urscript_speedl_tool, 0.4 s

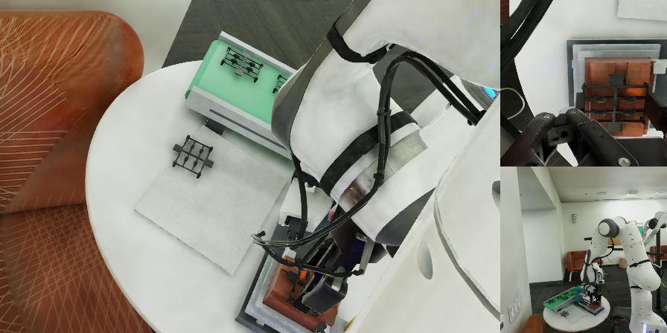R 351 626 430, -1 100 0, 35 0 94, 62. Camera 702, 30 69 66, 92 -40 0

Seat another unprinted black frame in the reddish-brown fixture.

speedl(in_tool([0.000, 0.000, 0.001, 0.00, 0.00, 0.00]), a=5)
rq_move(193)
